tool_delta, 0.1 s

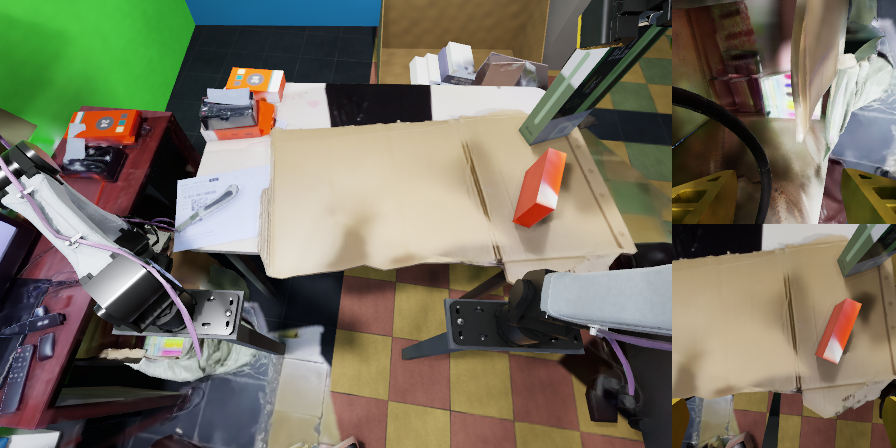R 335 244 344, 2 87 48, 100 -1 -4, 93. L -548 879 271, -30 95 -1, 95 30 -10, 50. Camera 744, -2 91 42, 100 2 0

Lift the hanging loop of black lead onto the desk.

L507490501503502499499
